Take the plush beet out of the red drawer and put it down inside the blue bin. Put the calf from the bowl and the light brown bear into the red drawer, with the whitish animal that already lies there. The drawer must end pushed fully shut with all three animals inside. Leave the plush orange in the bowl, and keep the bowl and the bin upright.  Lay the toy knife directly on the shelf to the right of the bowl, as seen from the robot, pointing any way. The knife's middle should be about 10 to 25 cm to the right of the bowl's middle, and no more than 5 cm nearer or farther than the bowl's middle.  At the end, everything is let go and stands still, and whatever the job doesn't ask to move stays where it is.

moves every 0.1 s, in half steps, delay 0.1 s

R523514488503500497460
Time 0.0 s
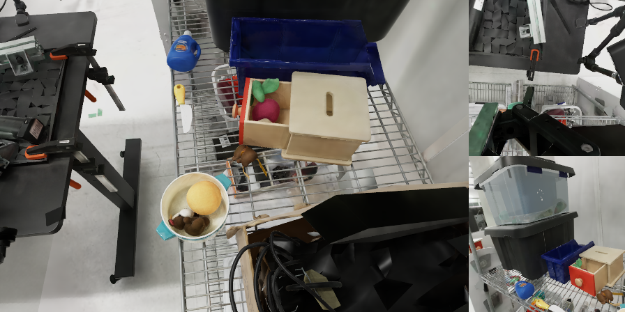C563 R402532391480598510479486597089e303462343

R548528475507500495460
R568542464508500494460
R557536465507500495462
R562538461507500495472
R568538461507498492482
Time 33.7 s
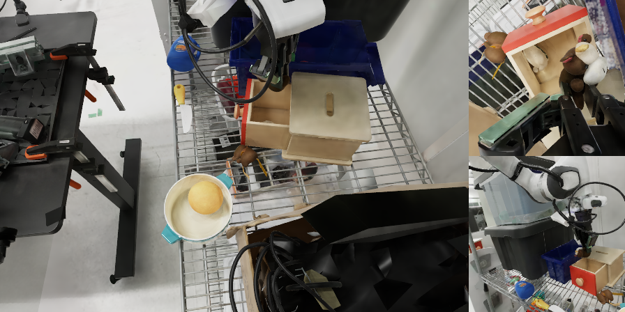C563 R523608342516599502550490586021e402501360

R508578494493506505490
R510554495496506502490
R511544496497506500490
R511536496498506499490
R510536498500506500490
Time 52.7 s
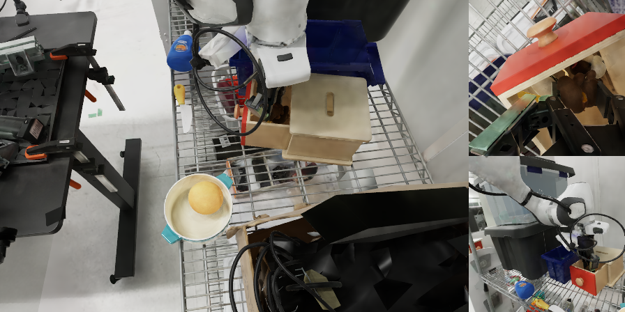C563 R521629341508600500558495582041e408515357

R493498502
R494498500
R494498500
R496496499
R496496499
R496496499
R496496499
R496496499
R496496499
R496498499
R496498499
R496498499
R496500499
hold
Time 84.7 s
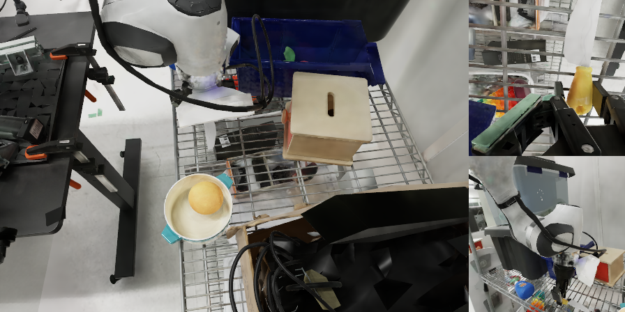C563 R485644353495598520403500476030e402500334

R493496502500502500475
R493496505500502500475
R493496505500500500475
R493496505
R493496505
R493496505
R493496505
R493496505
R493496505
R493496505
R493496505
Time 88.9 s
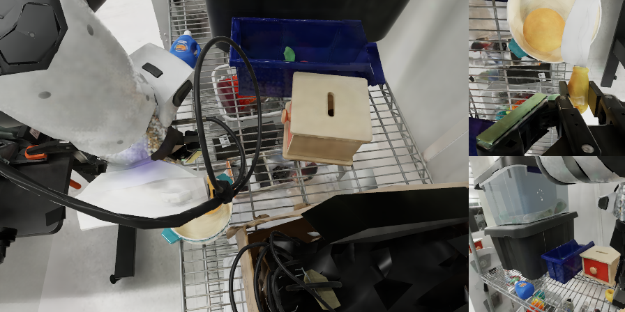C563 R476610301508597522401511487025e378479318

R518490415496502486490
R521490405495502485490
R520492422496502489490
R521494418496502489490
R523496415495502488490
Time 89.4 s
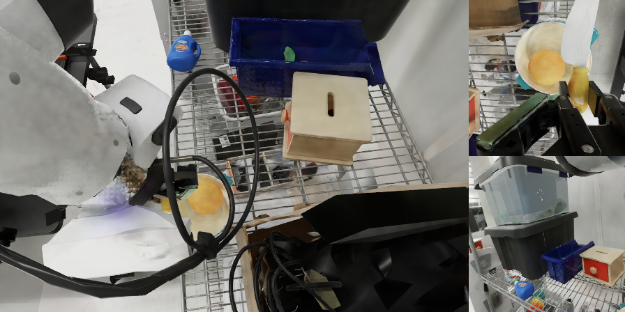C563 R476608287514598517402516491025e377479315

R525498403493502486490
R524504417495502488490
R528518413496502486490
R532530411496504486490
R534538402496504483490
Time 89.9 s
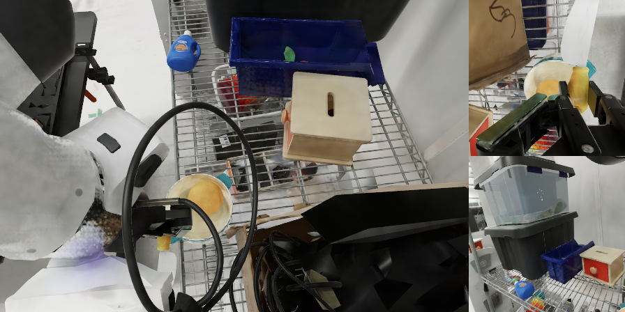C563 R477605272520597511402521494025e376480312

R531538418496502486490
R533558431505500488490
R537574445512498492490
R543590447519498493490
R541580459518498494490
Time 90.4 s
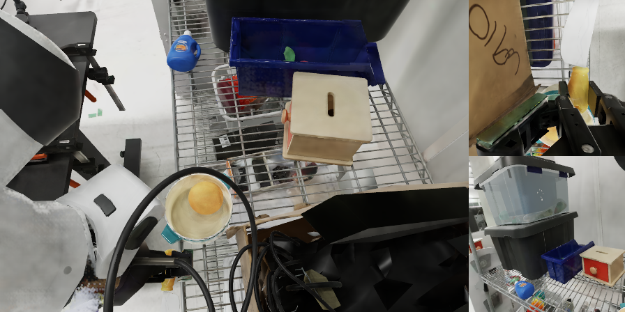C563 R479612260525596508403525497025e378486306

R542588470521498494490
R541590483524496494490
R540588490524496494490
R538578490521496494490
R535570490519496493490
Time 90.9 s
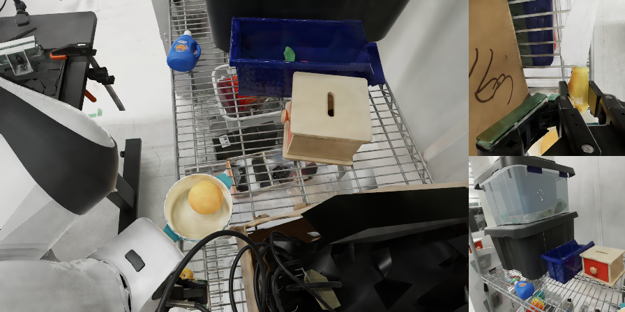C563 R482627257525596515403525500025e383499298

R532558491518496494490
R529548494517496493490
R526542494517496493490
R524534494514496493490
R521530494514496493490
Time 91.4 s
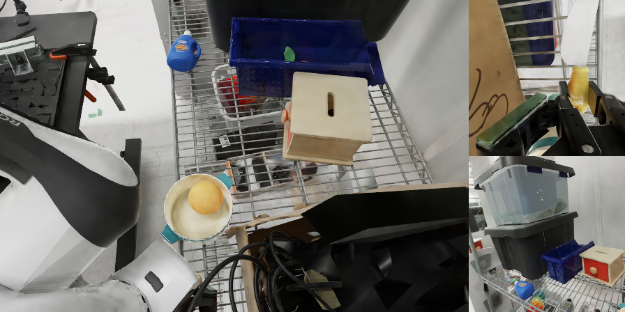C563 R485635256525595520403525502025e385508295

R520528496514496493490
R518528497514496493490
R518530497514496493490
R518528497514496493490
R515522497511496494490
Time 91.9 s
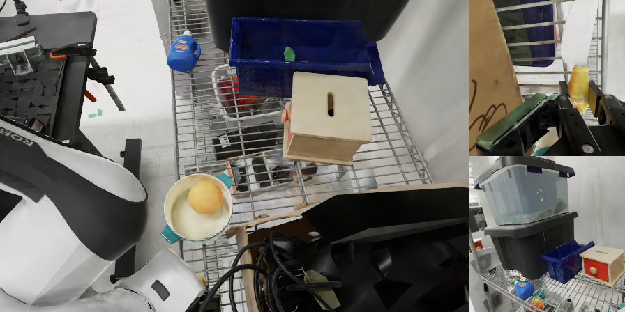C563 R486639255525594522403525502025e386512293

R515516497511496494490
R514512499511496494490
R511510499511496494490
R511510499509496492490
R508510497508498494490
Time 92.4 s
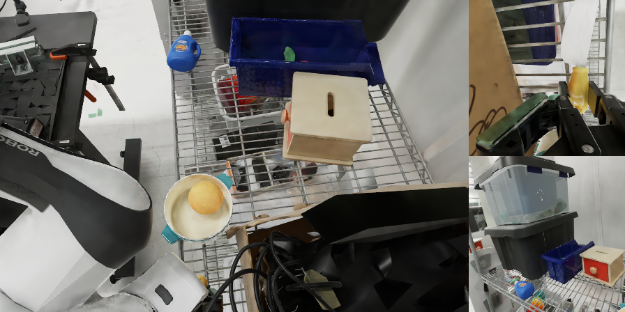C563 R487640256526593525403526503025e386514293

R507508495504498495490
R505504497
R506500500
R503498503
R499498504
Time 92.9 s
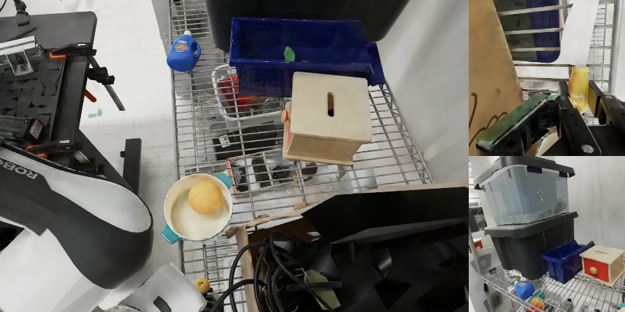C563 R488641255528592527404529502025e386517291

hold
hold
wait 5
R496498502499500502540
R496498502499500502540
R496498499499500502540
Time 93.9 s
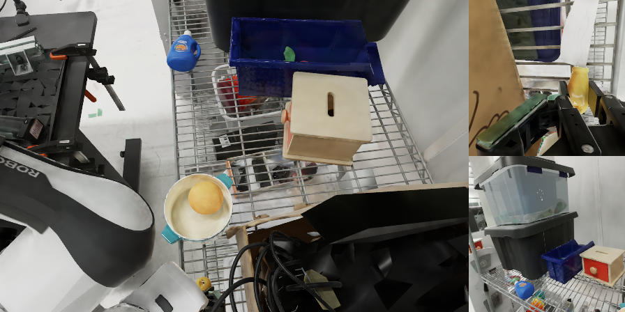C563 R488641255528592528404529502030e386517291

R496498499499500502535
R496498499499500502526
R496498499499500502516
R496498499499500502506
hold
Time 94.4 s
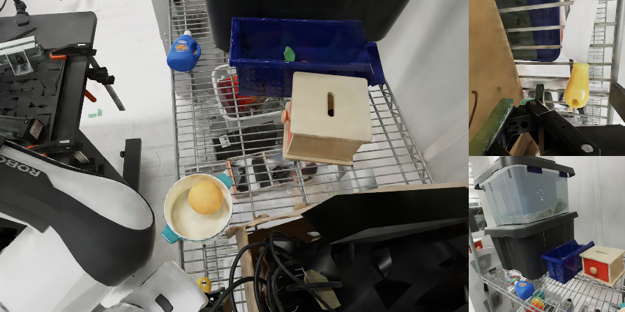C563 R488641255528592527404528502071e386517291

hold
hold
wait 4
R497484495
R491468489
R483440483
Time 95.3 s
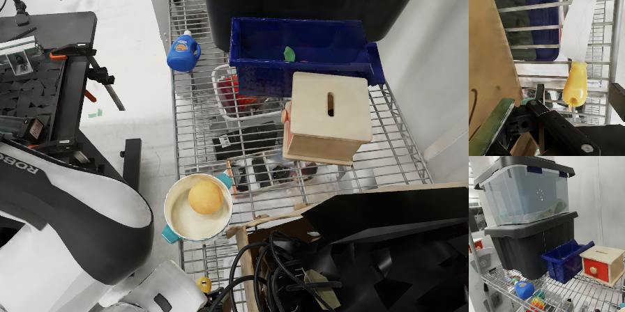C563 R487640255528592527404528502070e386515292

R473418479
R460392476
R450376475
R458406488
R469442499
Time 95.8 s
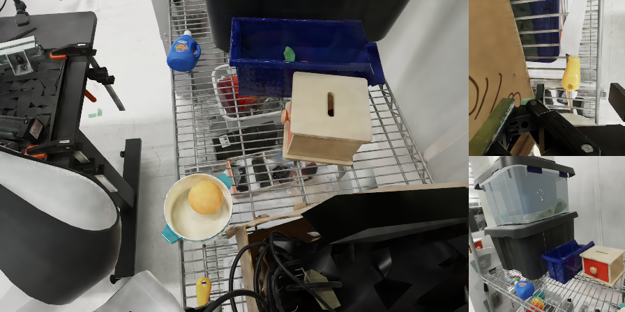C563 R484625249528593525404528501070e382506292

R484478513506500500500
R494500516506500500500
R498506514506500500500
R502502510
R506498505
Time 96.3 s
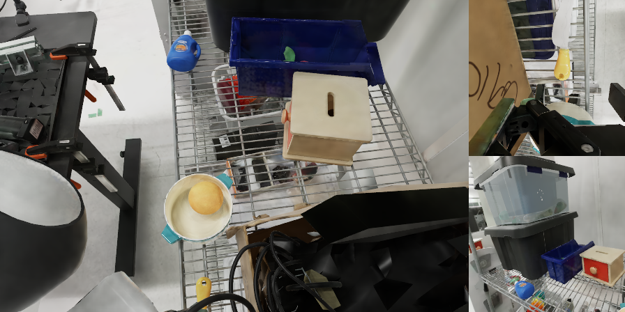C563 R480620249526593525404527501070e379501293

R506496502
R504498498
hold
hold
hold
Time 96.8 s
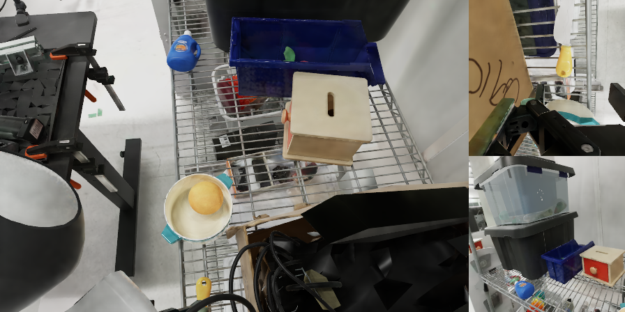C563 R480620250527592527404528502070e379501293

R503502500
R506502500
R504502498
R504504498
R503504497
R503502497
R503502497
R504500495
R503500497
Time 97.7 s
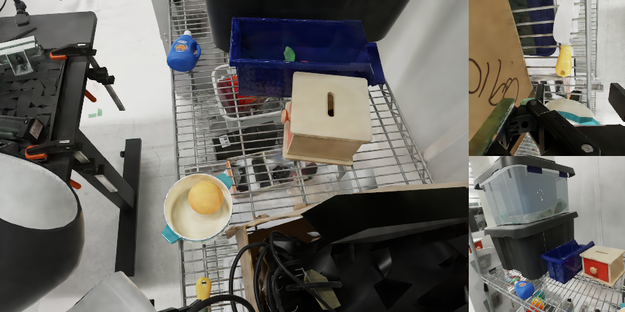C563 R480620250527592527404528502070e379501293

hold
hold
hold
hold
hold
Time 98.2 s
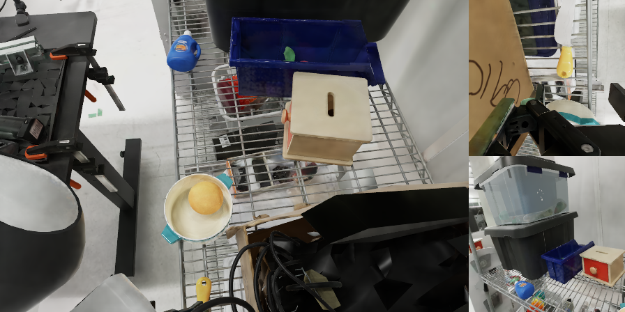C563 R481620249528592527404528502070e379501293

hold
hold
hold
hold
hold
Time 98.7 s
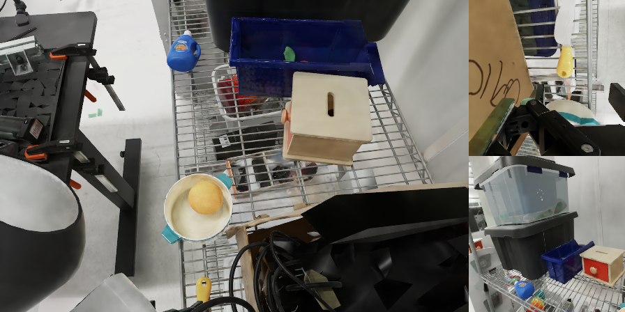C563 R481620249528592527404528502070e379501293

hold
hold
hold
hold
hold
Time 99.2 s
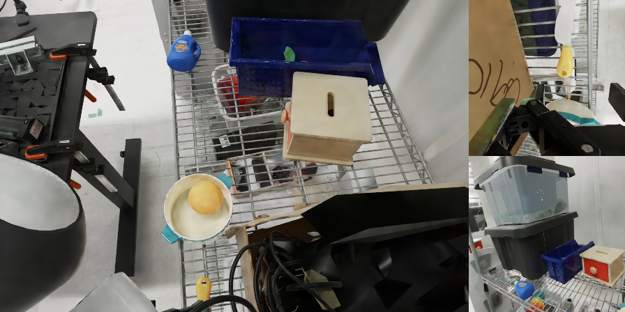C563 R481620250528592527404528502070e379501293

done
